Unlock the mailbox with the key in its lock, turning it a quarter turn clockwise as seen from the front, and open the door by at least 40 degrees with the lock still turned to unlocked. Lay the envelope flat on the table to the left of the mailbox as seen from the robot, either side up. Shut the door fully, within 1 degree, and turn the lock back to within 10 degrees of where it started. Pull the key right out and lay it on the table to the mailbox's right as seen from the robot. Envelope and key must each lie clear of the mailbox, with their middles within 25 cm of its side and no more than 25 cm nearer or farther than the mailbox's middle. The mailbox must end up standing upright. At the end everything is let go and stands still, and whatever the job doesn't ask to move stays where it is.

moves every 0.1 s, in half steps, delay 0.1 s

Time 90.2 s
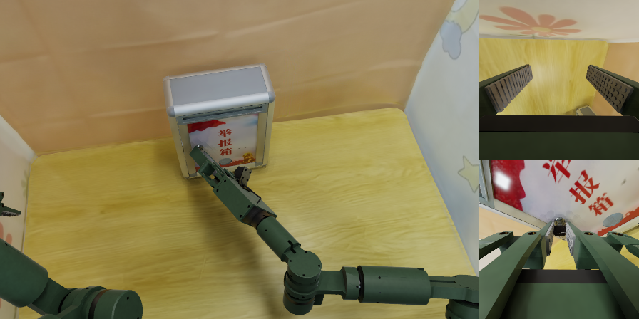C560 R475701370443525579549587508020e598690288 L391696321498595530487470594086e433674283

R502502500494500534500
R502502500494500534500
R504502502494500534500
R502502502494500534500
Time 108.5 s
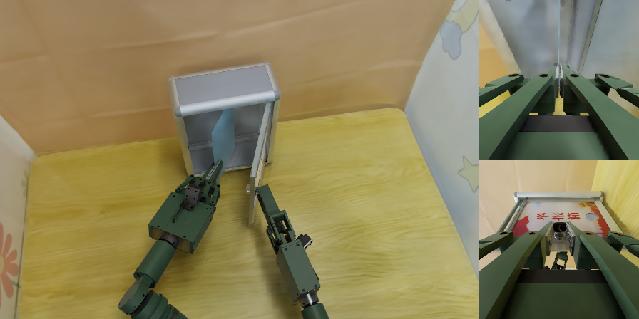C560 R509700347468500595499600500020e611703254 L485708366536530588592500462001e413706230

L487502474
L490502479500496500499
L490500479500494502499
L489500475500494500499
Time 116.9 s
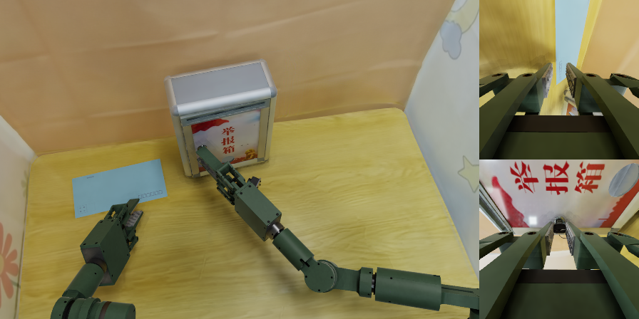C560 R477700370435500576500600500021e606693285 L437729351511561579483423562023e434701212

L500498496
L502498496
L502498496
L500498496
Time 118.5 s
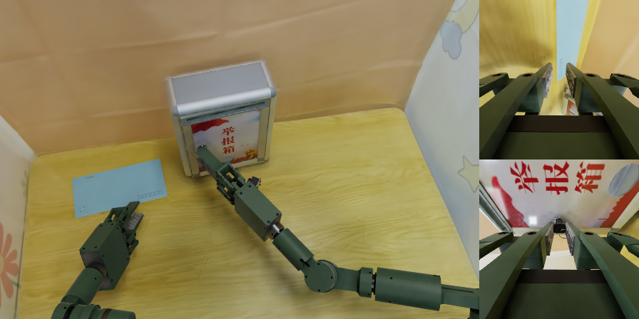C560 R477700370435500576500600500021e606693285 L438727349511561579483423562023e432702211

hold
L500468502501508508500
L500438502504514519500
L503430512509520525500
L508438519509522527500
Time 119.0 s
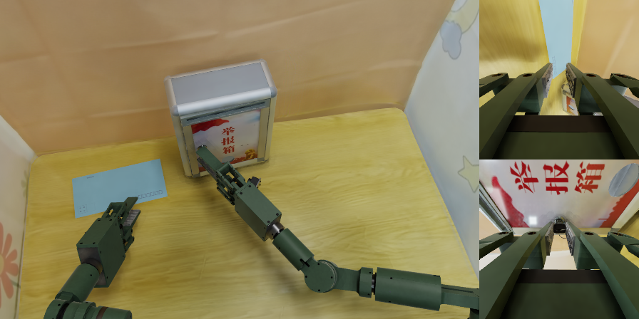C560 R477700370435500576500600500021e606693285 L438717350511560579499420560023e429703216

L510444523509522529500
L510448523511522529500
L509452525511522529495
L509454525509524529495
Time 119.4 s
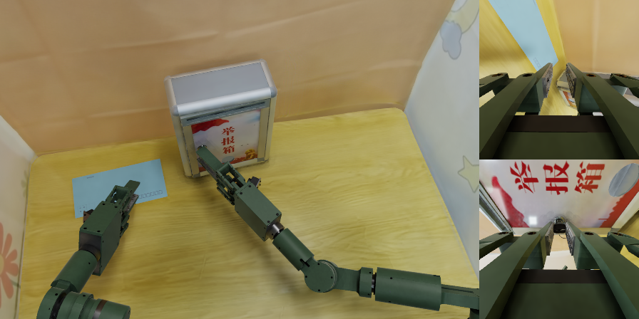C560 R477700370435500576500600500021e606693285 L441707354512557581526419553023e423705226

L509454525509524529493
L509454525509522529500e476498556
L509456527509522529500e478494556
L509456527509522527500
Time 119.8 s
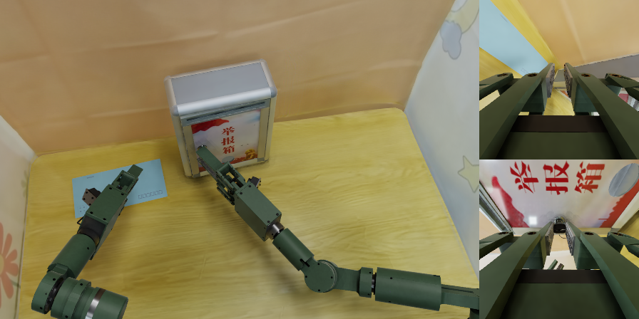C560 R477700370435500576500600500021e606693285 L443697359514555583552425541016e416705238

L509456527509522529495
L509456527511522529495
L511456525511522529494
L511458525509522529500
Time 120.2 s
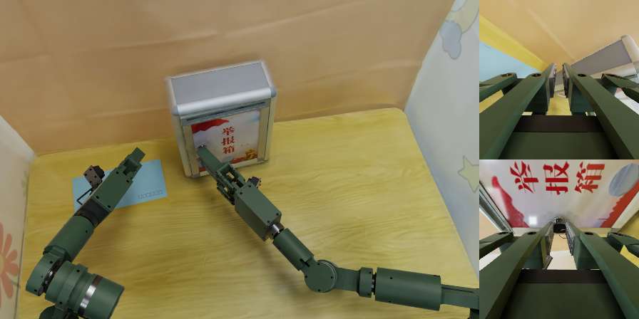C560 R477700370435500576500600500021e606693285 L445689365516552584573437525011e410702251

L513454528509522529500
L513454526509522529500
L513454526509524529500
L515452526509522529500
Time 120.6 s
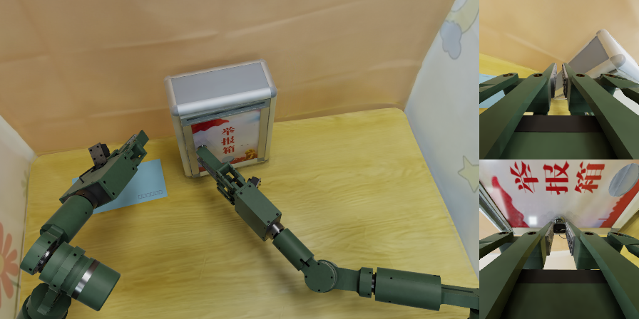C560 R477700370435500576500600500021e606693285 L449679370520551584588454507009e403696264

L517450526509522529500
L519450526509522529500
L522448524511522529500e492456555
L528444523511522529500e498452556
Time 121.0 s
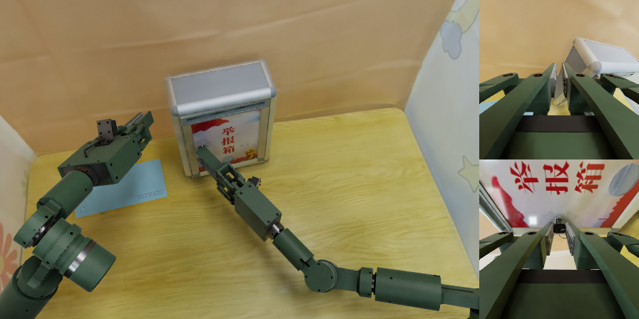C560 R477700370435500576500600500021e606693285 L453669375523550584596475489009e399686277

L538440524509522529500
L544434523509522529500
L540442520508518523500
L533452516506514519500
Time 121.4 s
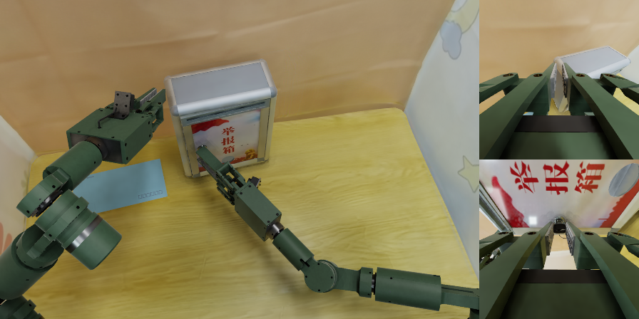C560 R477700370435500576500600500021e606693285 L462657380526550583596495472009e400676288

L525476511503508510500
L521494506
L518502504e524506497
L512506503e521512492
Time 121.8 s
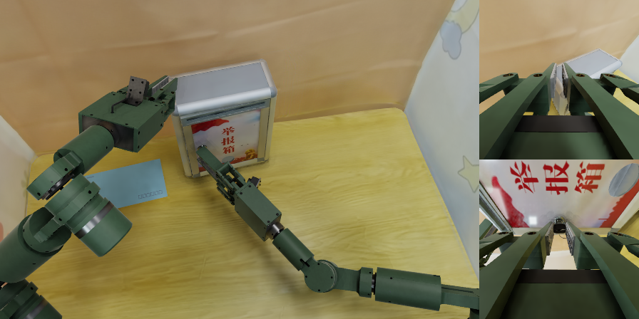C560 R477700370435500576500600500021e606693285 L467654381527550582595500469009e403671292

L510512501
L508512501
L506510503
L506510503
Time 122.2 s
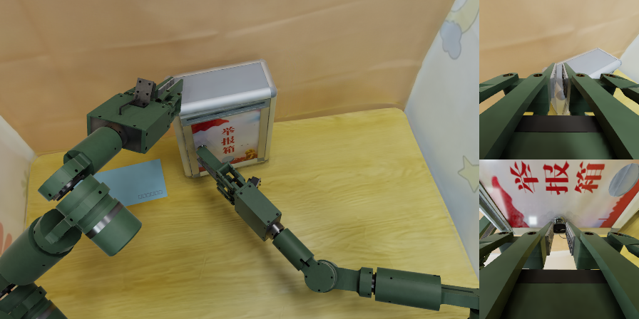C560 R477700370435500576500600500021e606693285 L469656382527550582595500469009e405673291

L504506500
L502506500e513512491
L500508500e513514489
L502510500
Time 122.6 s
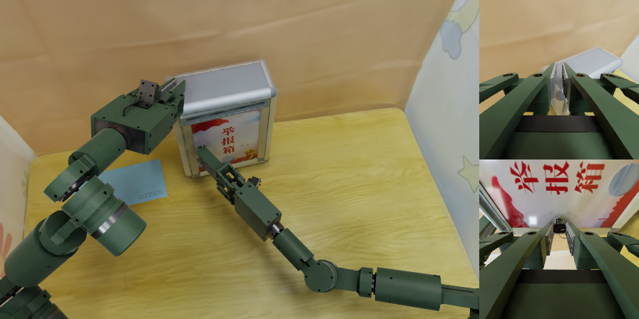C560 R477700370435500576500600500021e606693285 L469658382527550582595500469009e407674290

L502508500
L500508500
L500506500
L500506500
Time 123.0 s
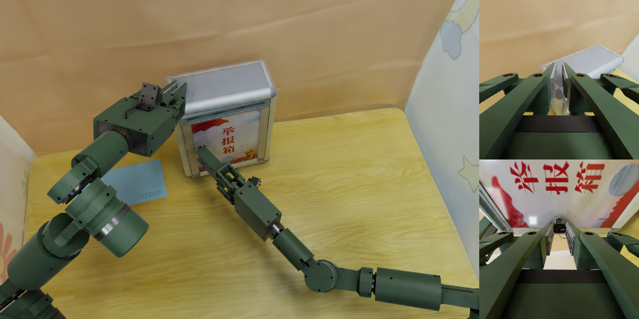C560 R477700370435500576500600500021e606693285 L470659382527550582595500469009e408676288

L500506502e511510491
L500506502e513512491
hold
L500502500
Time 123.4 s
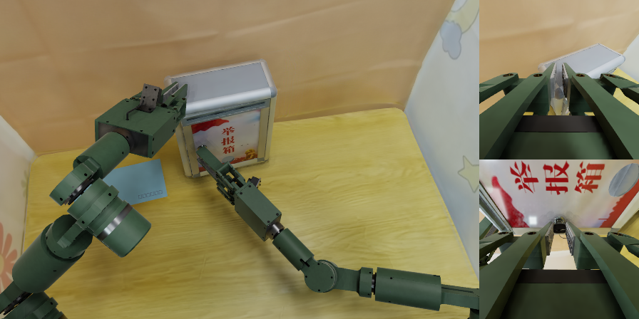C560 R477700370435500576500600500021e606693285 L470660382527550582595500469009e409677287

L500504500
L498506500
L498506500
L500506500
L500506500e509510491
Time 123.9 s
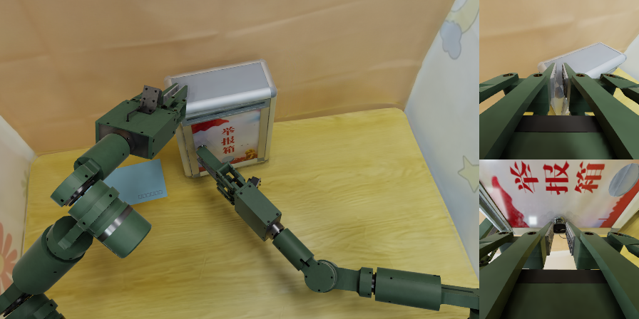C560 R477700370435500576500600500021e606693285 L470661382527550582595500469009e409678287

L500506500e511510491
L500506500
L500504500
hold
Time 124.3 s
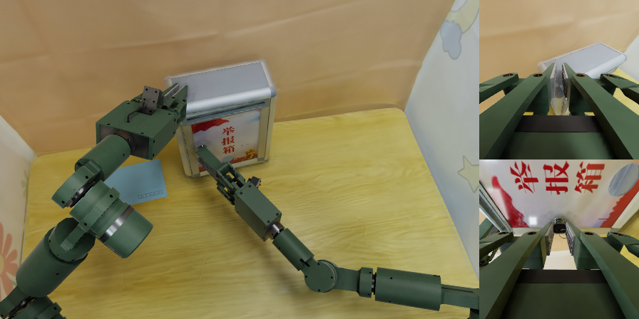C560 R477700370435500576500600500021e606693285 L470661382527550583595500469009e410679286

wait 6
R500500502
R498500504
R498500504
R498500504
hold
R500500502
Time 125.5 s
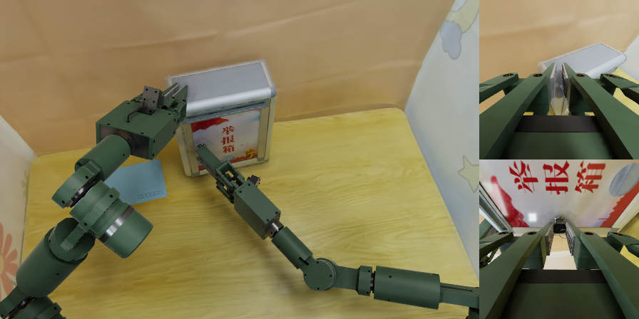C560 R476700371435500576500600500021e606693286 L470661382527550583595500469009e410679286

R500500504
R498500504
R498500504
hold
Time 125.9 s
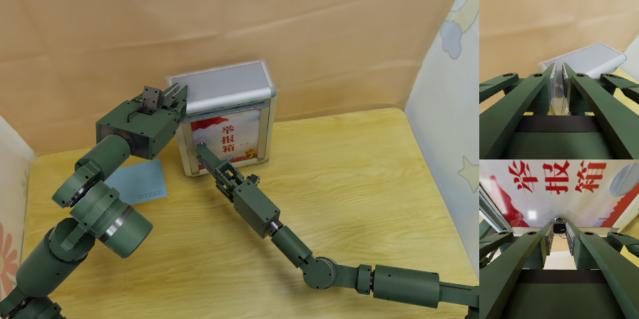C560 R476700371435500576500600500021e606692286 L470661382527549583595500469009e410679286

R500500502501498488500
R500502502505498476500
R502502502505498470500
R502500500506496466500
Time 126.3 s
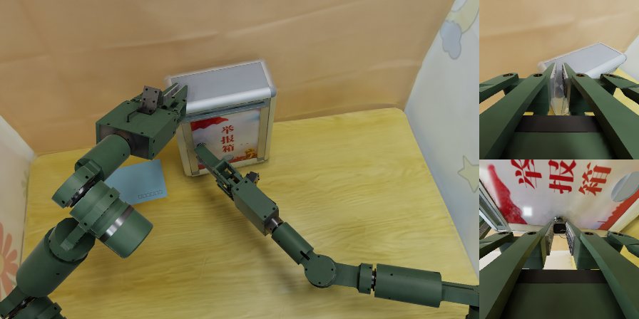C560 R476701372435508575516599504021e606692287 L470661382527549583595500469009e410679286

R502500500506498466500
R500500500508500467500
R500500500508500467500
R500500502506500466500
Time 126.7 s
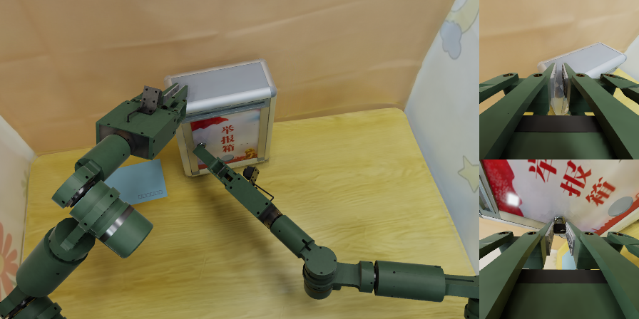C560 R476701372438520575541591509021e604689291 L470661382527550583595500469009e410679286

R500500502506500464500
R500498500508500465500
R500498500508500467500
R500500500508500467500
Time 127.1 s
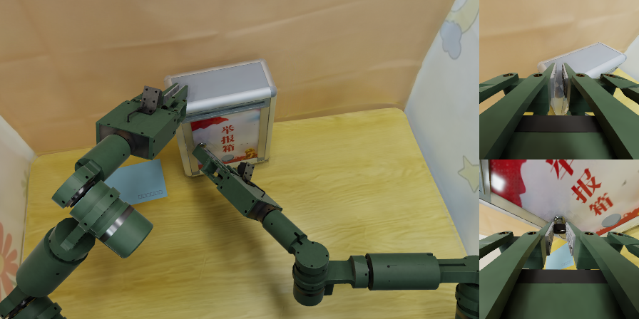C560 R476701372445532577564576514021e599683298 L470661382527549583595500469009e410679286

R498498500508500467500
R498498500508500465500
R500498500508500465500
R500498500508500467500
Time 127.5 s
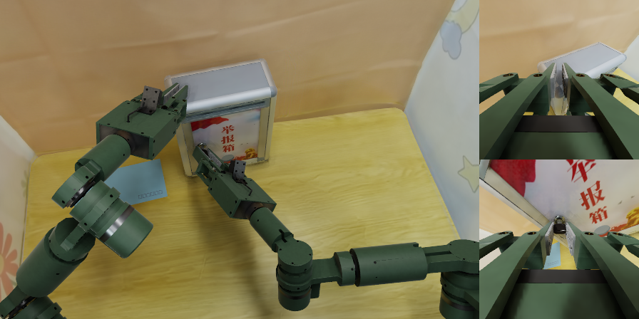C560 R477702372455541579582555517021e590676302 L470661382527549583595500469009e410679286

R498498502508500467500
R498498502508500465500
R500498500508500465500
R500498500508500467500
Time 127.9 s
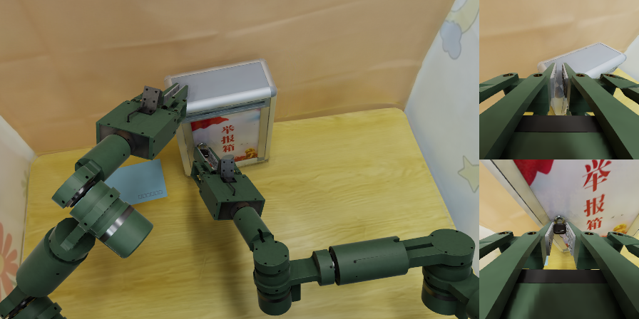C560 R477702372467547582593530520021e580670303 L470661382527549583595500469009e410679286

R498498500508500467500e450486483
R498498500508500465500e448488474
R500498500505500468500
R500498500505500472500
